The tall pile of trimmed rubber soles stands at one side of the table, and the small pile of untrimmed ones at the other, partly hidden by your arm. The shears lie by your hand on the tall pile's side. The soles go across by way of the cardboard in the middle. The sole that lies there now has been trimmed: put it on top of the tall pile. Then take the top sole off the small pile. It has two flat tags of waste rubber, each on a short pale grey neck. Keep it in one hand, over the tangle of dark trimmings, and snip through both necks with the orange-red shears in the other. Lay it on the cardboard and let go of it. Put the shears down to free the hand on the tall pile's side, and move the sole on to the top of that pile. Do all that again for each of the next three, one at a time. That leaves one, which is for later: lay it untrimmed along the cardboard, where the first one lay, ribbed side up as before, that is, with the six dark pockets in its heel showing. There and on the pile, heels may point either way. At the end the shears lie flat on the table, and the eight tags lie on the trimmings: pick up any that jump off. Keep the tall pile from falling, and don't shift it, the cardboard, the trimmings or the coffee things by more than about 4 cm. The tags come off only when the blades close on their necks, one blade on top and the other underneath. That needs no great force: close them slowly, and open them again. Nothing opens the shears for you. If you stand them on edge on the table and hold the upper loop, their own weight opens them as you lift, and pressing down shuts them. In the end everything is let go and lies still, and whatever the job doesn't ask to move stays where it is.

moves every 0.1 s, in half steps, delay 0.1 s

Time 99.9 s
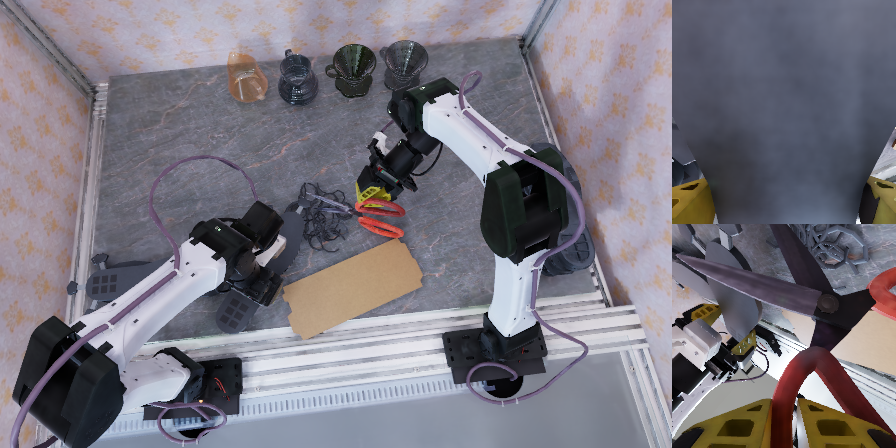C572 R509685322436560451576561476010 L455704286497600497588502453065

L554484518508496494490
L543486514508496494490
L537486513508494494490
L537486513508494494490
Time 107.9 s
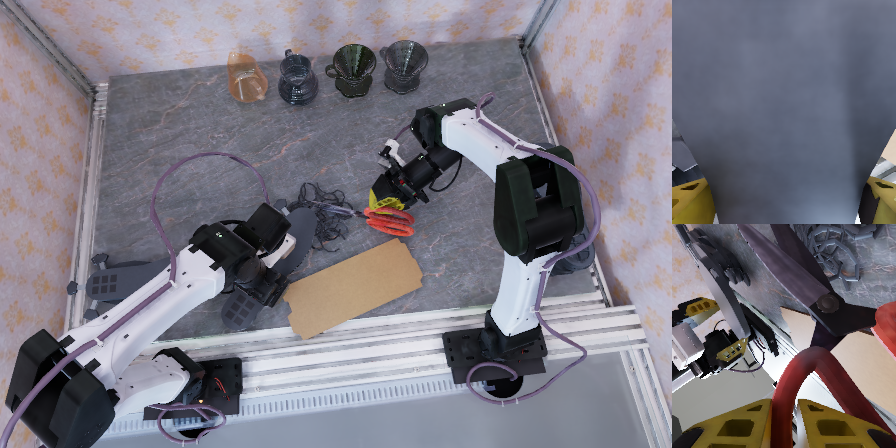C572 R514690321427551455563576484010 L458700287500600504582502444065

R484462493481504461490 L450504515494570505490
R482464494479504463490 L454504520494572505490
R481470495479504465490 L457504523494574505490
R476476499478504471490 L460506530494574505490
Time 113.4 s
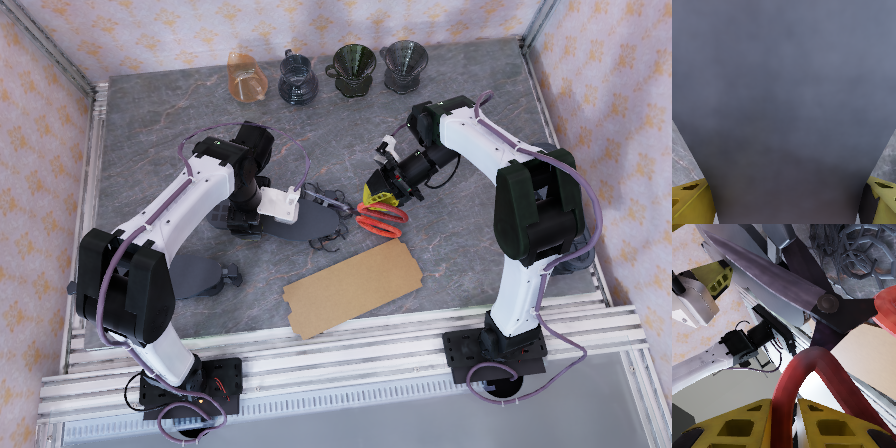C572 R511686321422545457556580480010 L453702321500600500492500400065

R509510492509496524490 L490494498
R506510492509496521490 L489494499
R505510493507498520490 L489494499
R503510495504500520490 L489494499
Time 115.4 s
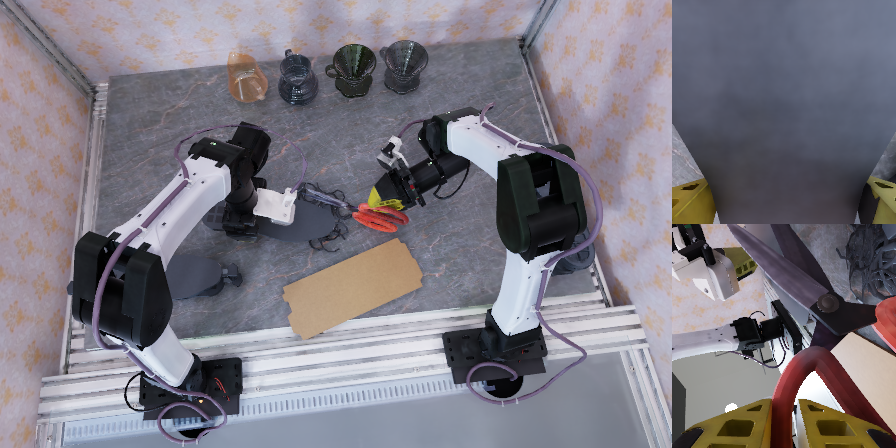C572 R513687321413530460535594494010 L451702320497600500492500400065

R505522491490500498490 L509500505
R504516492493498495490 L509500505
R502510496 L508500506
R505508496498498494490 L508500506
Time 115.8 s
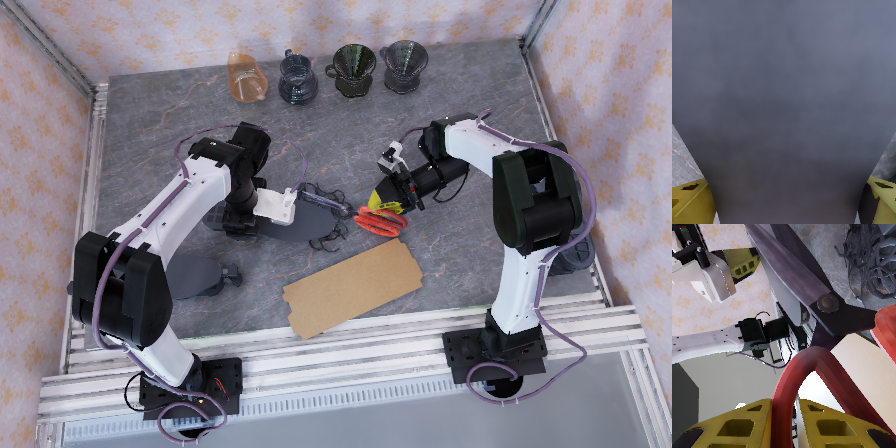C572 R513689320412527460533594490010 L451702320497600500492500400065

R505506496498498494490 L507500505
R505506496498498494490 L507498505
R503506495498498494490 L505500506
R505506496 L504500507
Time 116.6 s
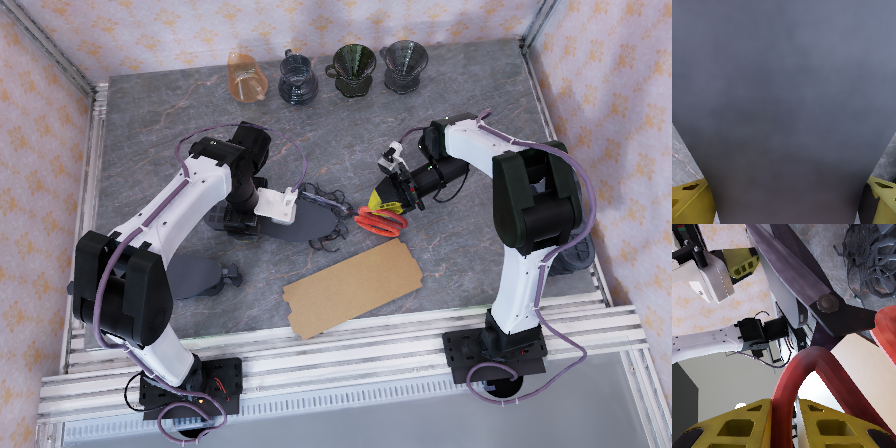C572 R513690320413527459534594490010 L452702321499600500492500400065

R502504499
hold
hold
R498496501
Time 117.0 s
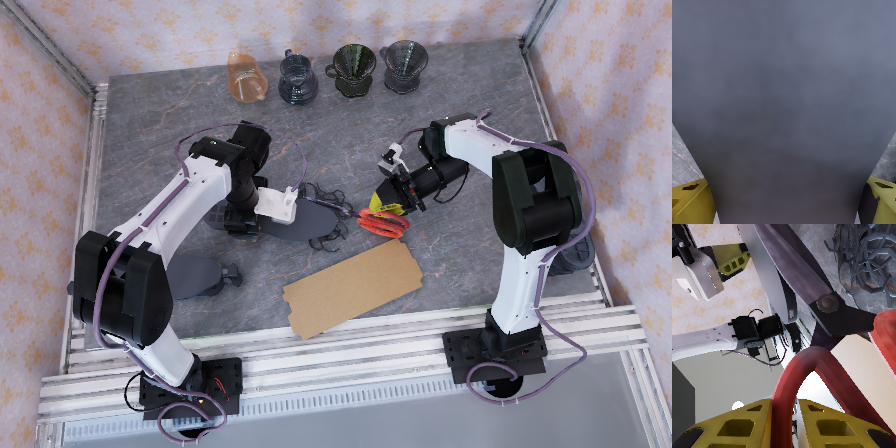C572 R514691319414529458537593490010 L452701321499600500492500400065

R497494503
R497492503
R497492503
R499474496494502502490 L490498488
R503454487487500497490 L481496477503500500490
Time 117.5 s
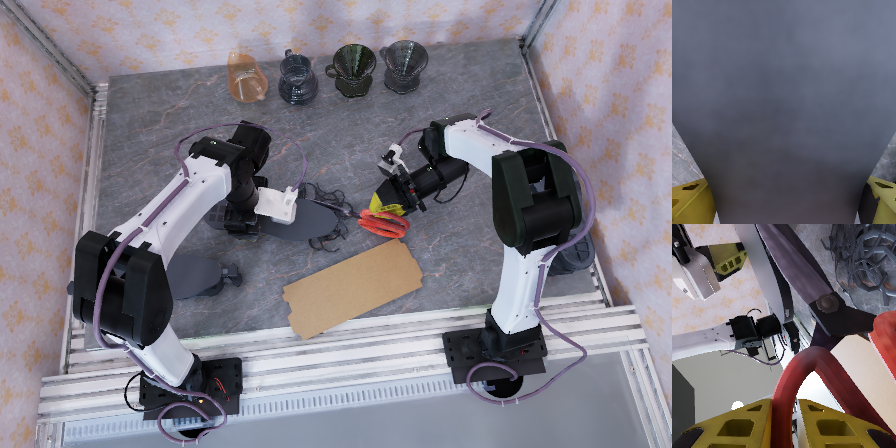C572 R514691319414530458537592490010 L452701321499600500492500400065

R506430492496500498490 L477496457
R507408499507498499490 L475492442503496500490
R517390514530500501490 L499486443504490499490
R526376522548500504490 L525488448506484501490
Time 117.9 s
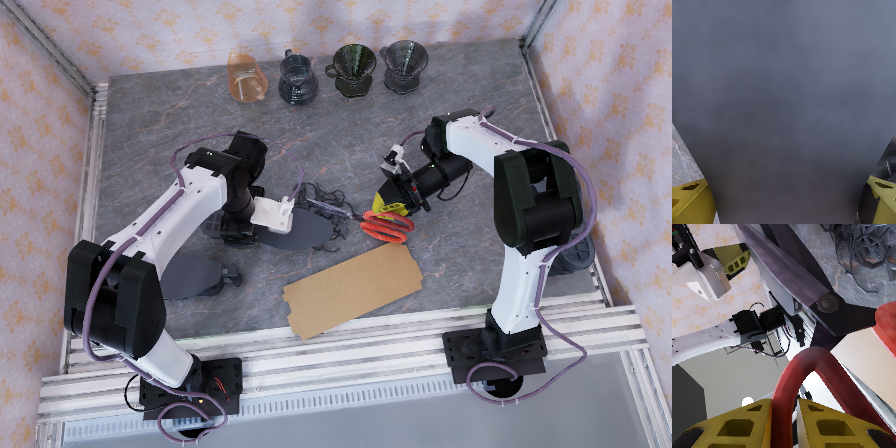C572 R516687318416531455542590484010 L450702315499600499492499400065

R534398522559500503490 L547498450504478502490
R535428520562498500490 L560504447501476502490
R534462516564496496490 L557504450501470502490
R532484520567496493490 L553502451503466503490
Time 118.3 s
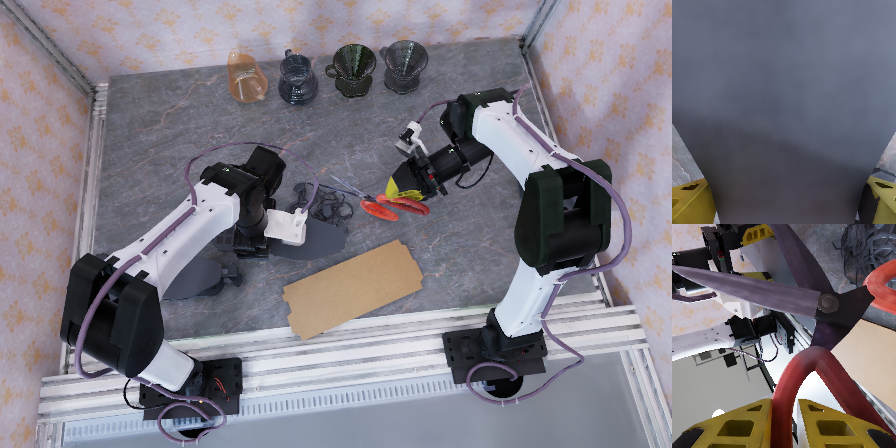C572 R522676321417542463545589501010 L458702309499600500496500400065

R532500526573494494490 L553504451503466503490
R531508531579494494490 L553504448503466503490
R530514540583492496490 L550506451503466503490
R530516545587492495490 L548510452501466504490
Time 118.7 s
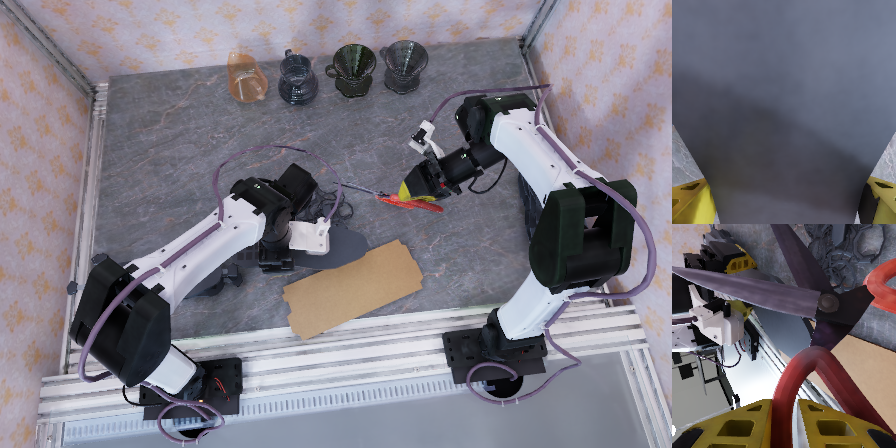C572 R528679321421555472552583519010 L469703302499600500507500400065

R531518552589490494490 L548512452499464506490
R530518558591490494490 L550514453499464506490
R530522564593490493490 L552516456501466507490
R534526568594490492490 L556514461501466507490
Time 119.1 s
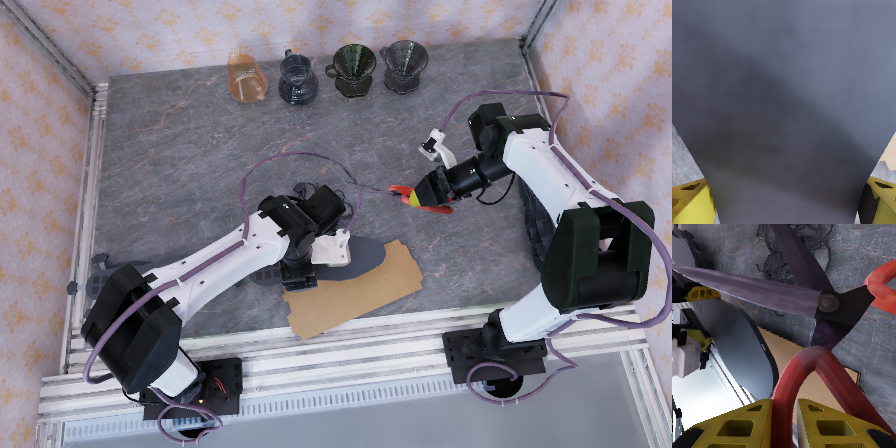C572 R534687322426565486556573539010 L479704295498600499518500402065

R536532574596490490490 L560510466503466503490
R538534583598490486490 L561508467503466503490
R540540586598492483490 L561512470504466502490
R544542591597492482490 L565516475504468499490
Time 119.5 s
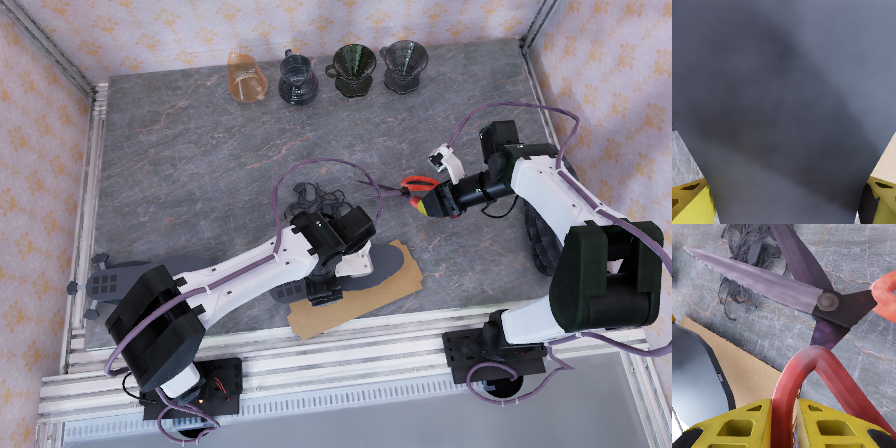C572 R540696324428570502557558558010 L489706289497600499529500404065

R545544595598494481490 L549528480504472499490
R549546600597496479490 L535540489504476499490
R537522591580496480490 L517532496504482499490
R537514597578498482490 L506536498504488502490
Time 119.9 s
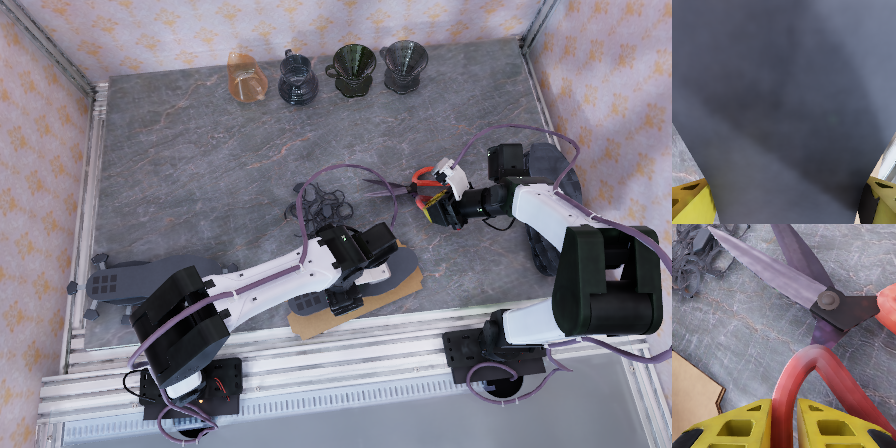C572 R545708328431570520558535574010 L497710285498600500537501407065

R536514603581500482490 L495542494501492504490
R526520588572498487490 L485546489499494508490
R520518574558498488490 L477548485498494510490
R516512560542500491490 L481534487499494508490
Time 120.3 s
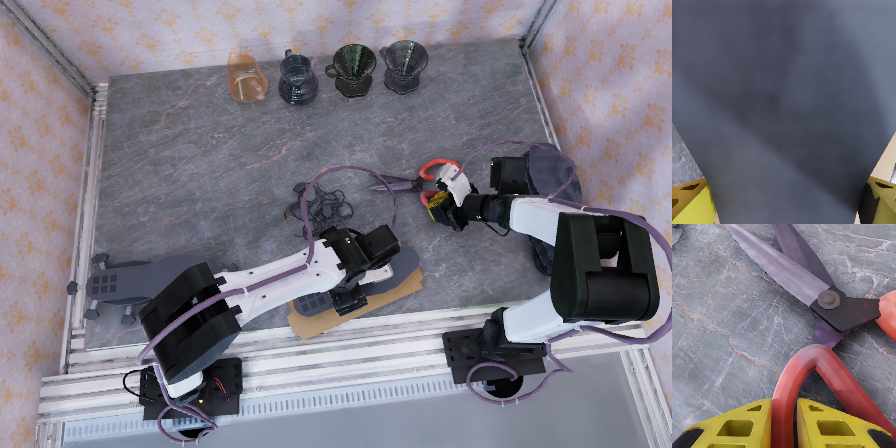C572 R549716334435568534558516580010 L498714286498600500540501408065

R515512543528502493490 L485522489501496507490
R513504534522504495490 L488516492499496506490
R513500528517504496490 L487516490499496506490
R512496524515506496490 L487516490501496507490
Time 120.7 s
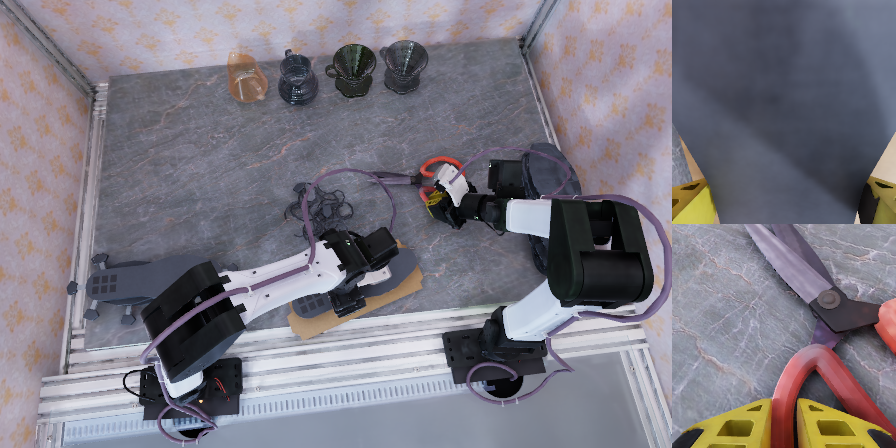C572 R549718337435566538556508582010 L498715285498600500540501408065

R512496524515506496490 L487516490501496507490
R512498524515506496490 L488514492499498506519
R512496524515506496490 L489510496501498504519
R512496524512506495490 L493504501503498503517
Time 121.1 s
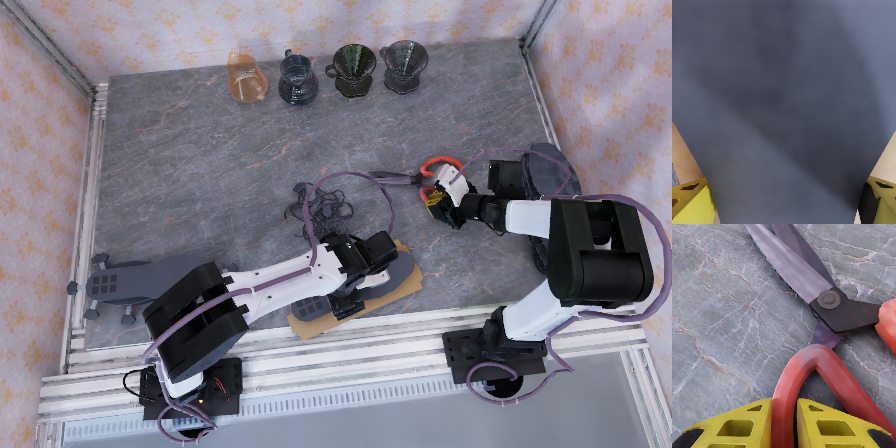C572 R549718337435565539557508582010 L497717284496600499541500409074

R512496524512506495490 L494502502
R512496524512506495490 L497500503
R511496522512504495490
R511496522512504495514 L484490493498500507500
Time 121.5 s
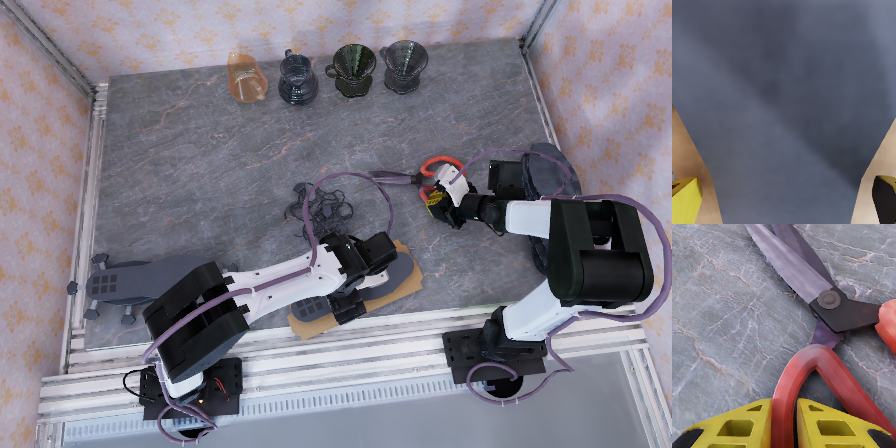C572 R549718337435565539557508582010 L497717284496600499542501409083

R509496521510504494514 L470482486493500514500
R509494508503502495512 L473454486495500512500
R505494493496502495500 L477428488495502509500
R502494490495500497500 L488428495497502505500
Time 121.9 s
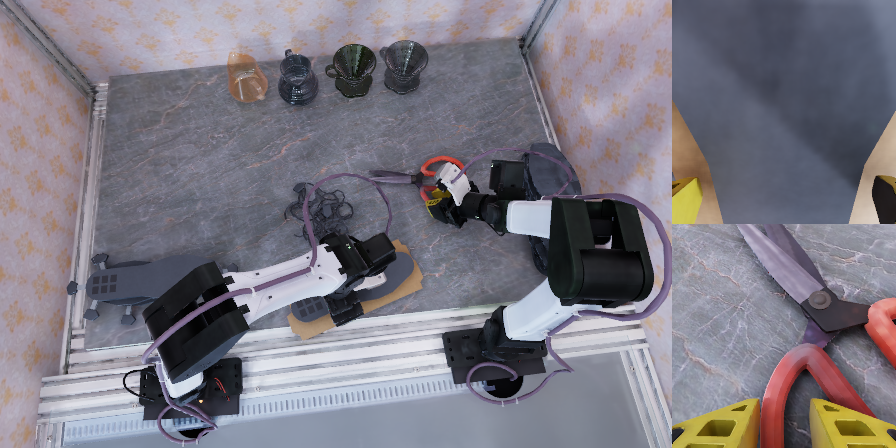C572 R550718338436565541558507581023 L494716283492600497542500409083

R502472493 L507414505503502495500
R502452496497500497500 L516406510507502489500
R501444502502500496500 L513418510505500491500
R496440514507498499500 L507436505505500493500
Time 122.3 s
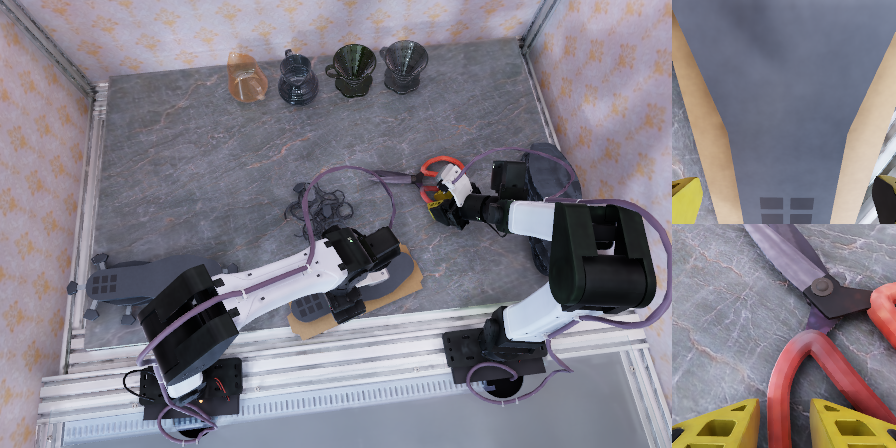C572 R551718336438568539560509580023 L496709284493600498542501409083

R494440524514496501500 L496456498
R491440526515494503500 L491464495
R489440525517494502500 L495464497
R489436527518494503500 L496464498
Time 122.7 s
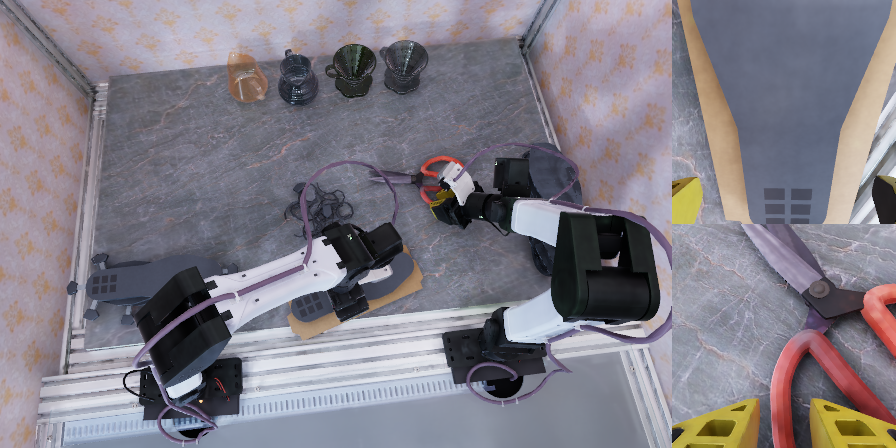C572 R552715336439569539561509579023 L497706284494600498542501409083

R490436529520494502500 L497466500
R489440527518494503500 L500476500
R489446525518494503500 L498488501
R490450522517494504500 L500500500
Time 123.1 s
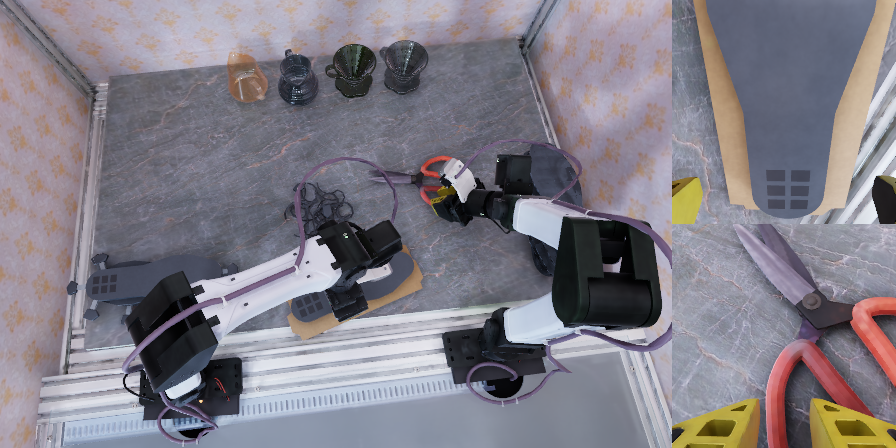C572 R552713337439568540561508579023 L496702284495600499542501409083

R490450522515494503500
R490450522515494503500 L501504502
R488450523515494503500 L501504502
R488458520515494503500 L501504502
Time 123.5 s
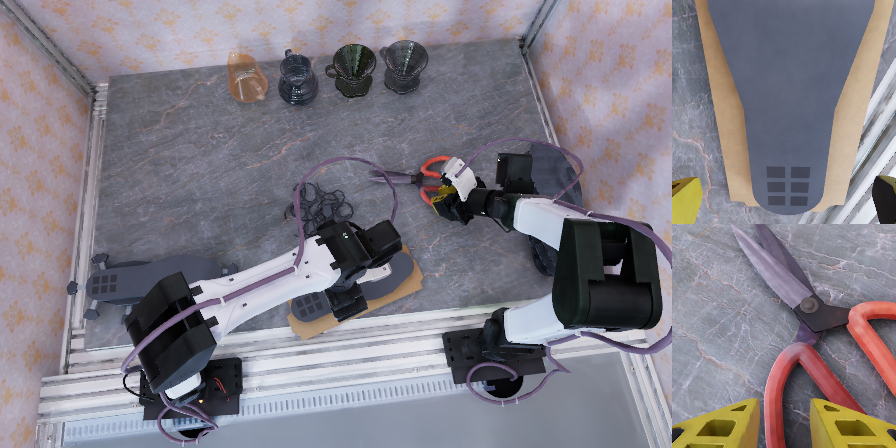C572 R552711338439568542561506579023 L496702284495600499542501409083

R488474507510494502500 L501504502
R489490499503494503500 L501504502
R490496498503496503500 L501504502
R493496498 L501504502
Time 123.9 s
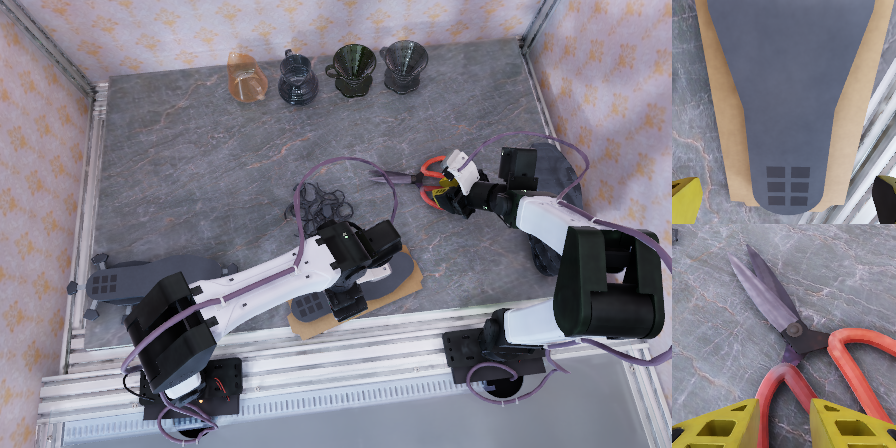C572 R552707340439566544561503579023 L496702284495600499542501409083

R494498499 L501504502
L501504502
L501504502
L501504502
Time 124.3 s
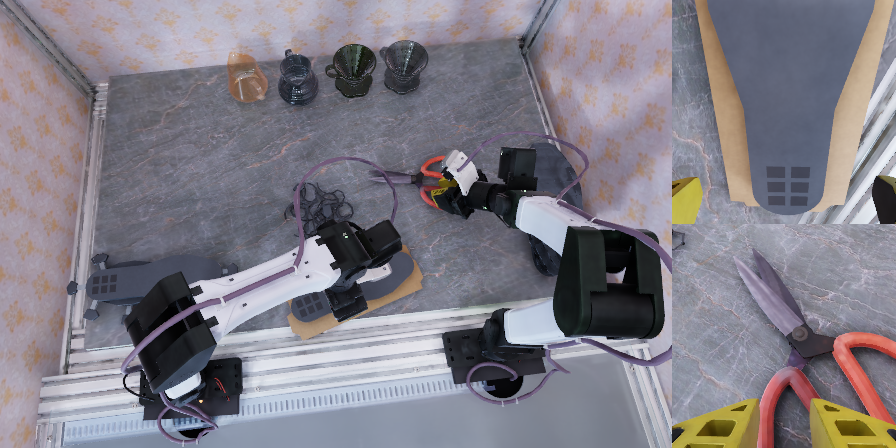C572 R551707340438565544560503580023 L496702284495600499542501409083

hold
hold
R492508475491494492540 L474492501500492500510
R483518452479488484540 L446480501501482502510
R486520449477490485540 L445480499501482502505
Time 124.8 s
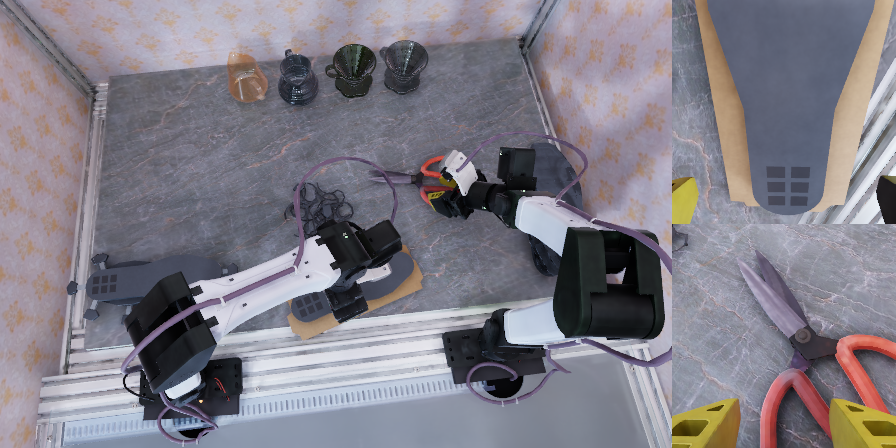C572 R550707339437565542558504581052 L496702284495600499543501410089

R489518449476488481531 L428466501504476499500
R490514454481486477521 L418460498504472499500
R482508450481480474506 L400458495503466500500
R488508458485484476500 L418466495501472502500
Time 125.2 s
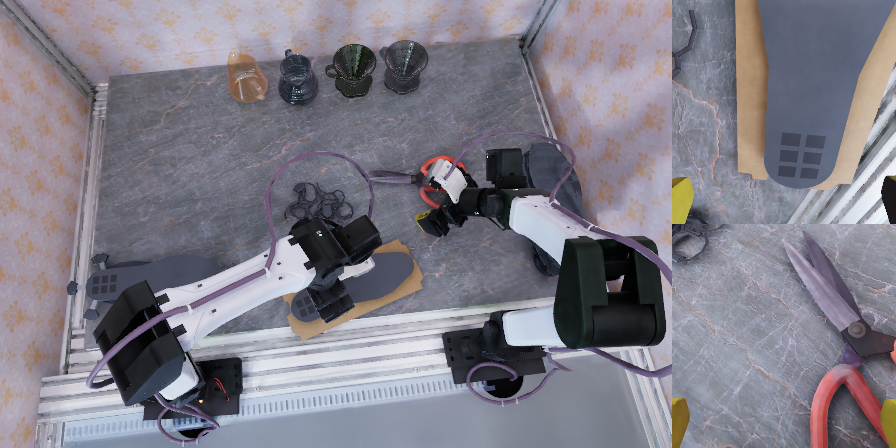C572 R545707332438572531551507586092 L487697284497600501552503414092

R490508456485484476500 L417468497501470502500
R488510455485482473500 L413470499501468502500
R482506453487478472500 L401466500501464502500
R477502451488476471500 L400458508503462500500
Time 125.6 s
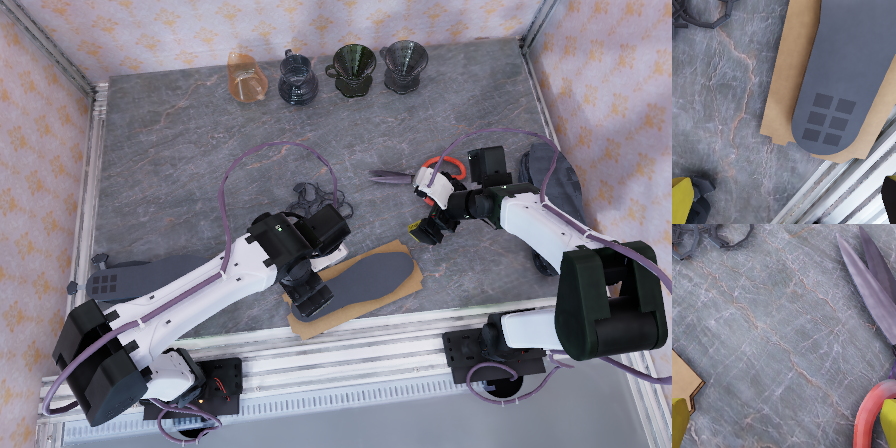C572 R539707326441578521541506591092 L477692286499600503564503423092

R478502448490476469500 L402458511503462500500
R482502450490478469500 L411466512501464502500
R482502450492478468500 L410468507501466502500
R483502452492478468500 L410464507501466502500
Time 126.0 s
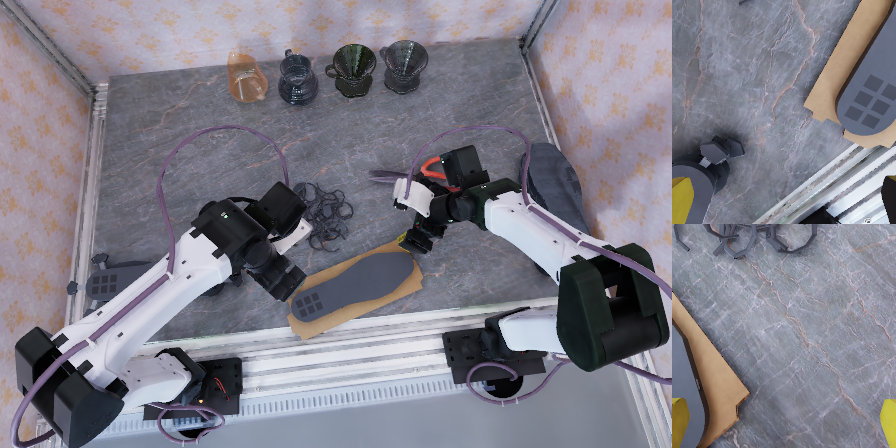C572 R532705320446583512527504596092 L464685291500600507578504437092

R484502453492478468500 L413462505503468500500
R486500455493480467500 L412460501504468499500
R486502455493480467500 L412456498506472498500
R487506453495480465500 L410454495507472499500
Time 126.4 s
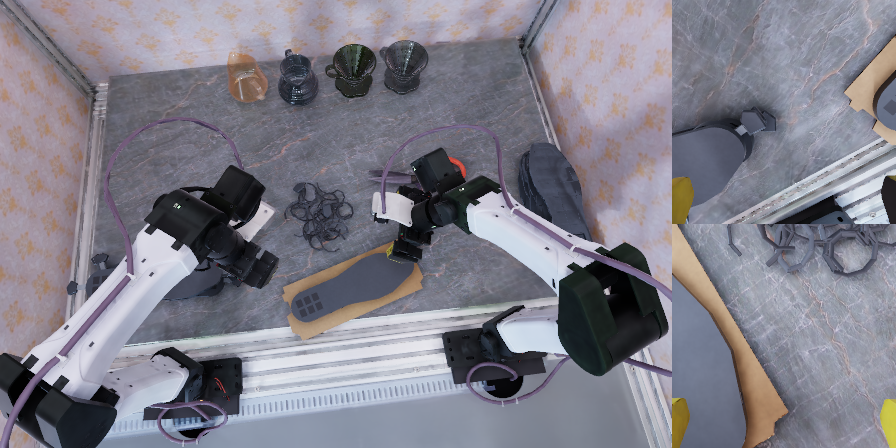C572 R524703313453588504513502599092 L451680294499600508588505453092

R489510452493482464500 L410454492507476499500
R490514454493484464500 L413456489507478499500
R491516455494486461500 L412456488507478499500
R506518469493494467500 L440466487504488499500
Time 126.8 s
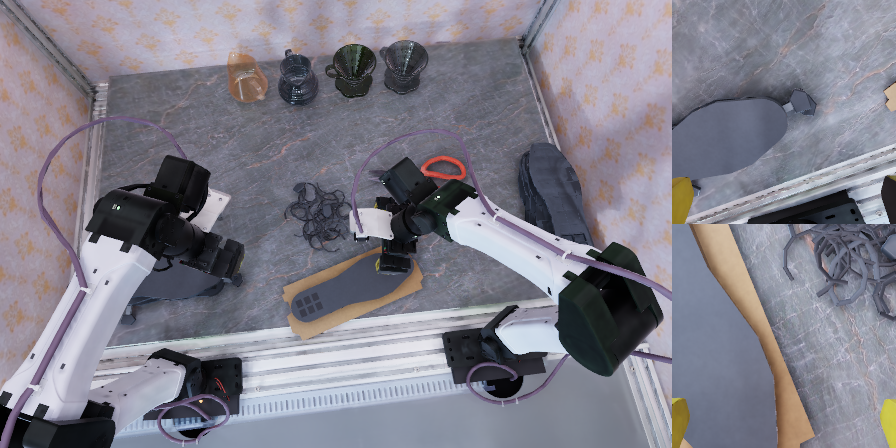C572 R517701306461592500497499600092 L436674295498599512595506470092

R504518471496494467500 L445466484504488499500
R502516467496492464500 L439464480507486499500
R489514462498486463500 L422458479509478498500
R500516472497492469500 L445464481507486499500
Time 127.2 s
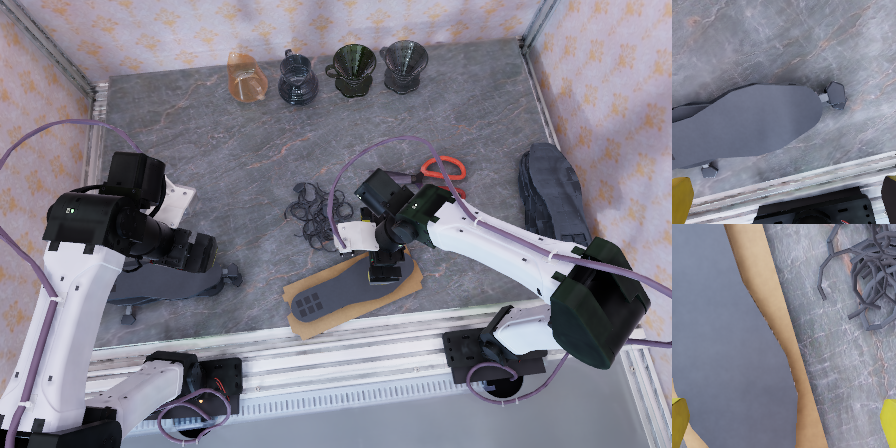C572 R511700301469595497487499599092 L425670294496599514598507483092

R505516475499492467500 L448464478507488499500
R504516471502492465500 L444466476507486499500
R494514468503488463500 L430460475510478499500
R503514472502490467500 L451466479509486498500
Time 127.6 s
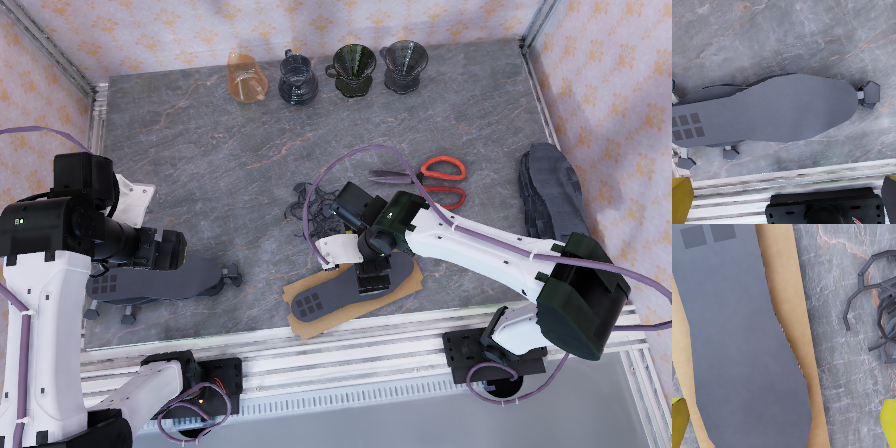C572 R505700295476597496477499597092 L414665292492598517600509496092

R508516475505492465500 L465468480509492498500
R508516475506492464500 L472474482507494496500
R502514475507490465500 L473474483507492496500
R506514476506492466500 L478476487507494496500
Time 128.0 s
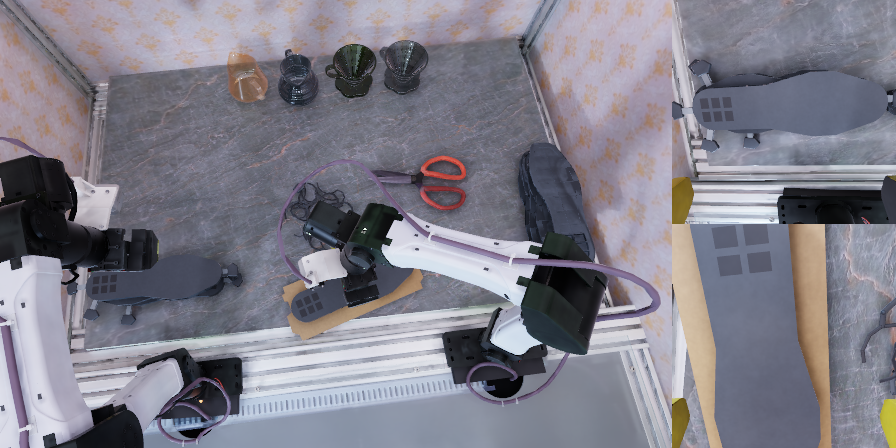C572 R500699289483598496468498595092 L405661290488598518599511507092

R520516493506498469500 L492484491506500495500
R524518498505500472500 L502490493505504493500
R524518498505500472500 L510494497505506493500
R519516495505498472500 L512494498505504493500
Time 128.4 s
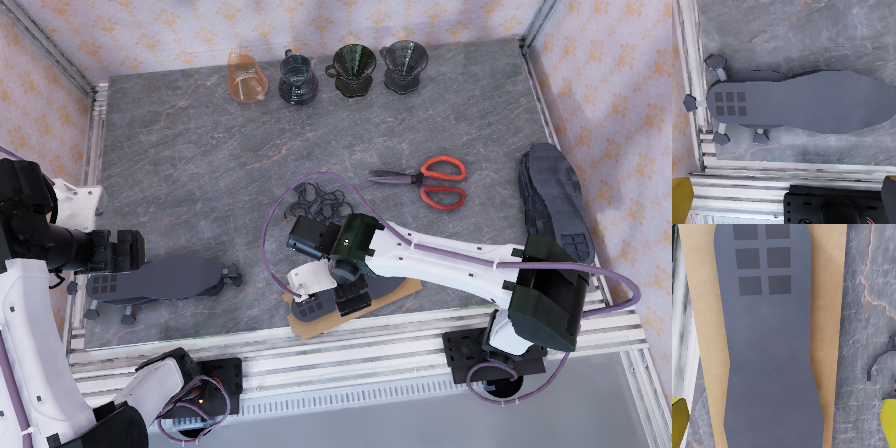C572 R497699286488599497463498593092 L402659289487597519599511510092

R515516496505498475500 L510494499505504493500
R516516497505500475500 L510494499505504493500
R519516497505500475500 L507494499505502496500
R521516501505500475500 L507496499
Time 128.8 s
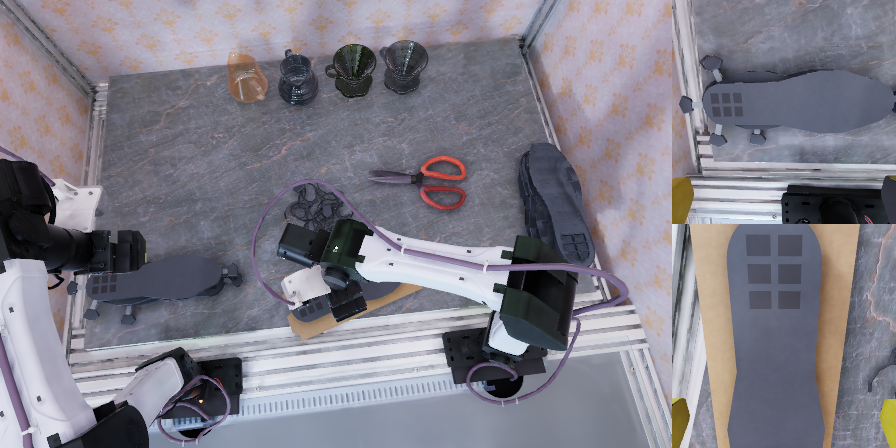C572 R495699284490599498459498591092 L402659289489597519599509509092

R527518504505502475500 L504496499
R529518507504504476500 L502496499
R532518507505504478500
R529518507503504479500
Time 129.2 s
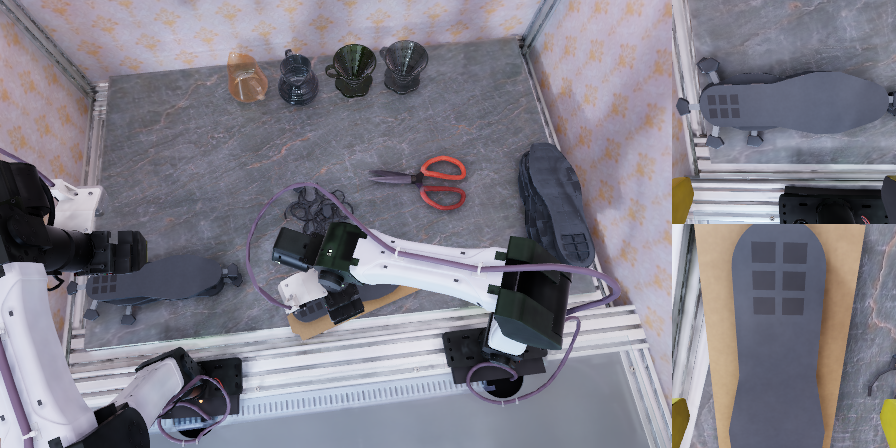C572 R494699283491600498458498591092 L403658289490597521599508508092

R529518507503504479500
R526514507503504482500
R519508505503504487500
R513502503502502493500
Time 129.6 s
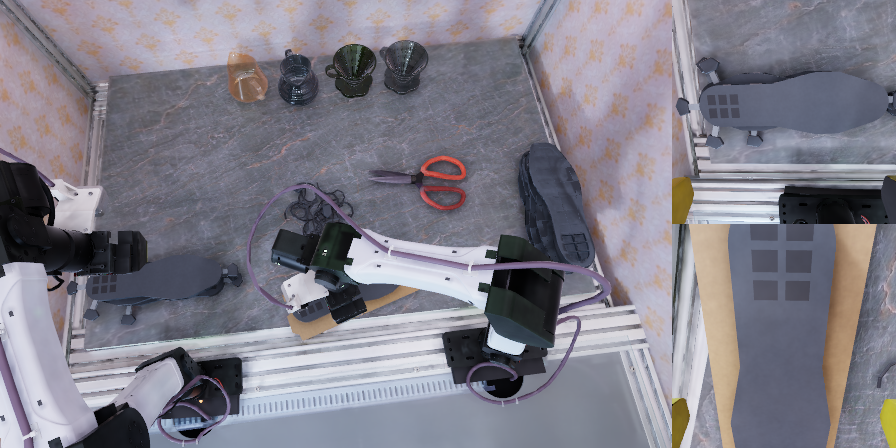C572 R496701284498600499459500591092 L403658288490597521599508508092

R504500502
hold
hold
hold
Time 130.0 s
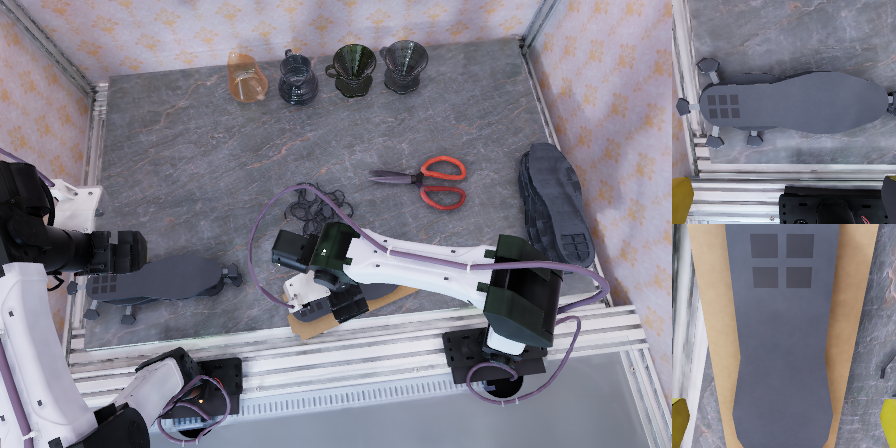C572 R498701284501600500460500592092 L403658289490597521599508508092

hold
R487516503501500507500
R474532506503500513500
R480554504503500510500
R492574499502500506500
R500574497500500503500
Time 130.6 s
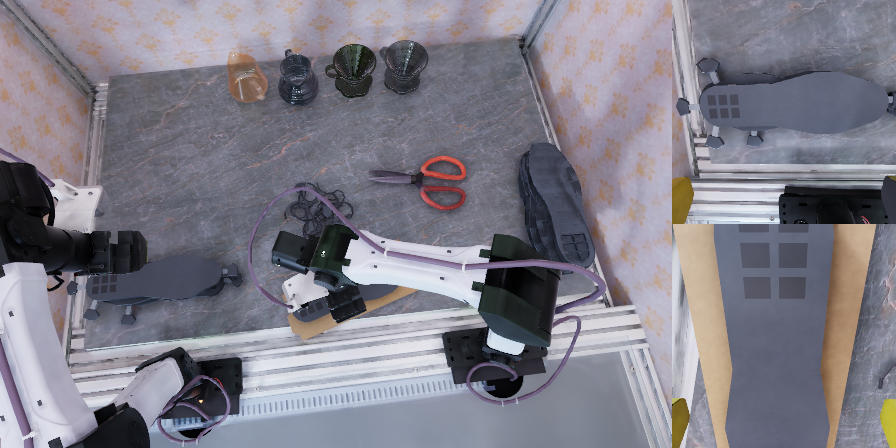C572 R497704285499600501460499592092 L403658289490597521599508508092

R499566498500500503500
R493552501
R493544501501500504500
R497538500
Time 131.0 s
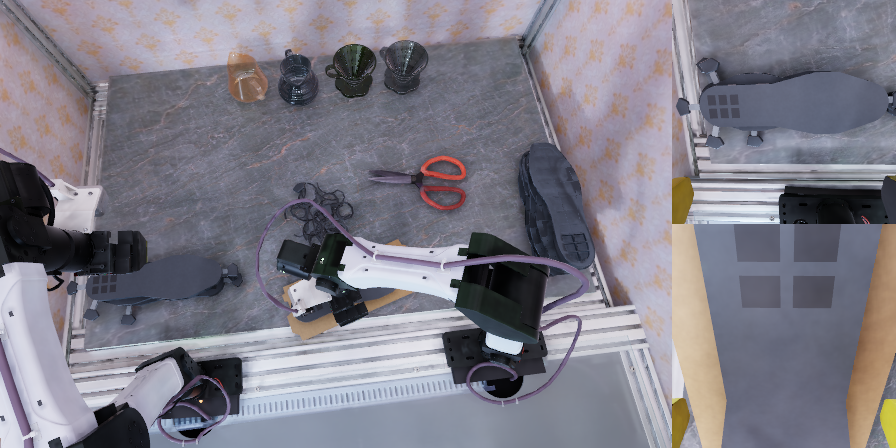C572 R498713284502600500460501592092 L403658289490597521599508508092

R499532498
R500524497
R499518498
R497516500
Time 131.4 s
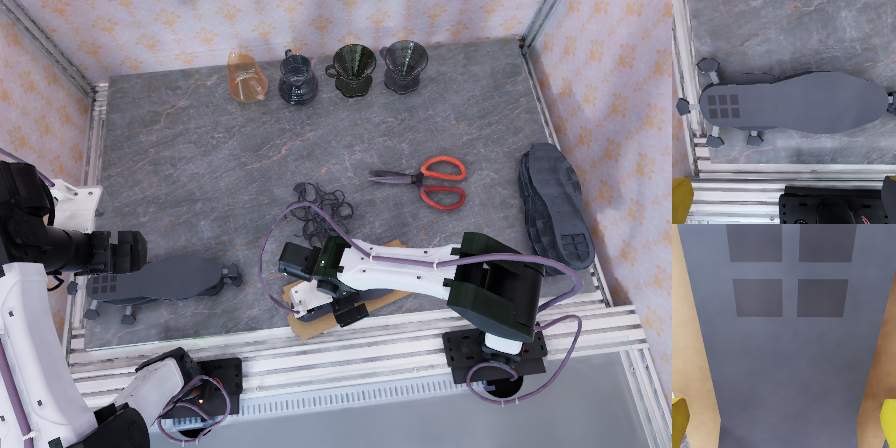C572 R499716284502600500460501592092 L403658289490597521599508508092

R497514500
R499514498
R499510498
R497506500498500501460
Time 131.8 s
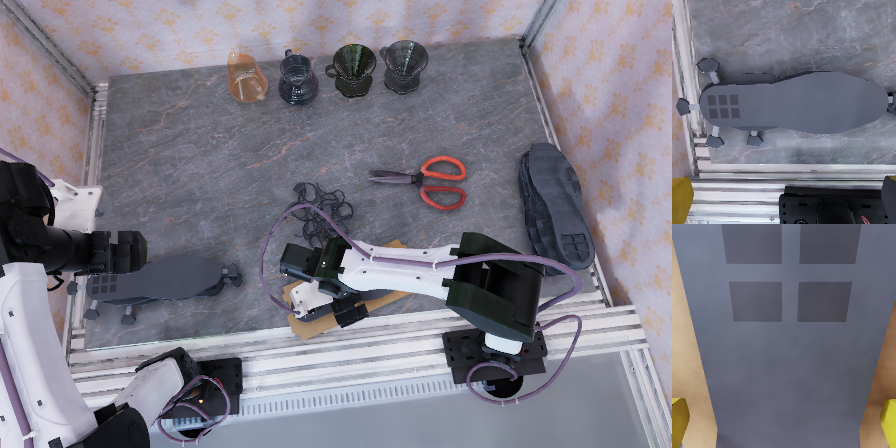C572 R499717284501600500460500592092 L403658289490597521599508508092

R496502501498500501460
R497502500500500500460
R499500498500500500460
R499500498500500500460
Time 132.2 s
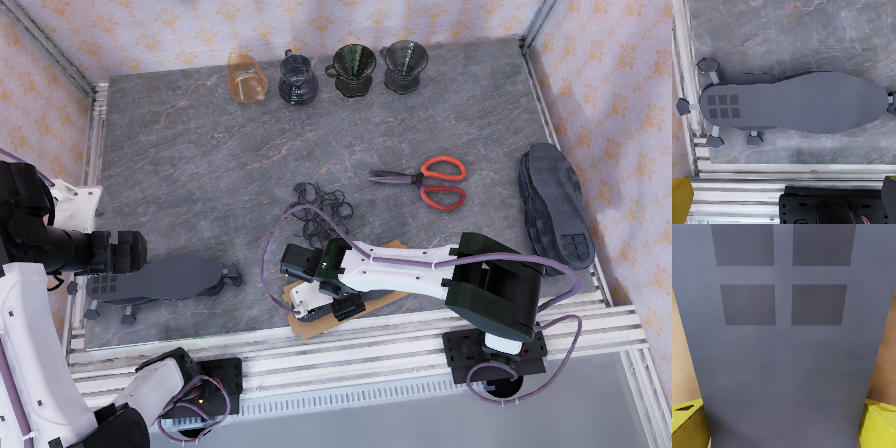C572 R498718284501600501460500592067 L403658289490597521599508508092

R499500498500500500460
R506500498497500497490
R512500495498500494490
R521488491497500490490
R529476488494500487490
R524448491495500488490
R519422492497500490490
R502406499499500498490
